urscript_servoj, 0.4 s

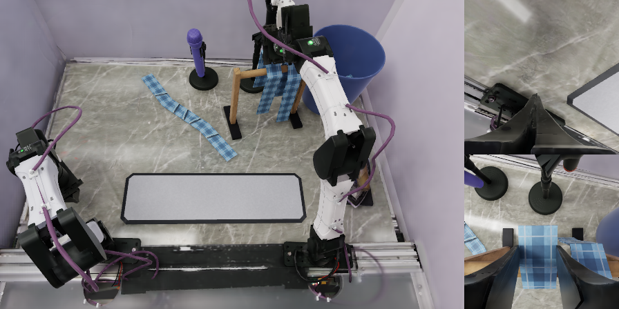R joints 18 115 124 -47 2 1, 515 -153 287, 78 20 -59, 26 -97 0, 44. L joints 34 61 44 -64 -2 -10, 124 390 92, 12 11 -99, 70 -72 0, 0. Camera -217 -6 980, 49 -4 -87, 1 -100 6
servoj([0.3100, 2.0127, 2.1722, -0.8165, 0.0361, 0.0251]) # right
rq_move(127) # right
servoj([0.5947, 1.0628, 0.7721, -1.1238, -0.0320, -0.1738]) # left
rq_move(255) # left

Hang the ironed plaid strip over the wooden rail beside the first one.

servoj([0.3110, 1.9987, 2.1681, -0.8010, 0.0417, 0.0296]) # right
rq_move(173) # right
